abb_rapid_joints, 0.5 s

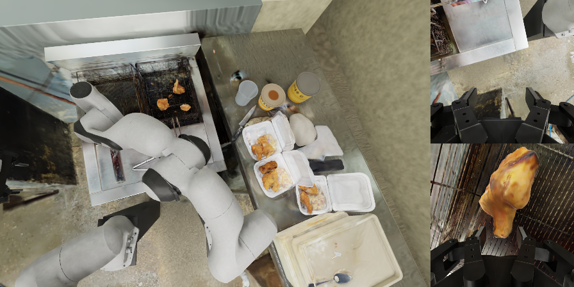R joints 36 61 16 -67 -14 132 -28, 532 325 10, 2 11 -99, 57 -82 -8, 44. L joints 26 -49 10 -154 8 106 78, 236 428 326, 0 -1 -100, -100 4 0, 66. Camera 186 -65 965, 22 -16 -96, -5 -99 15
T_ROB_R: MoveAbsJ [35.7,61.4,16.0,-67.2,-13.7,132.2,-28.2], vmax, fine, tool0;
T_ROB_R: g_MoveTo 44.1;
T_ROB_L: MoveAbsJ [26.1,-49.0,9.8,-154.4,7.5,105.5,77.5], vmax, fine, tool0;
T_ROB_L: g_MoveTo 66.4;

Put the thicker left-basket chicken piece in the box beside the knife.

T_ROB_R: MoveAbsJ [36.2,63.1,15.5,-65.2,-14.7,133.0,-28.8], vmax, fine, tool0;
T_ROB_R: g_MoveTo 34.2;
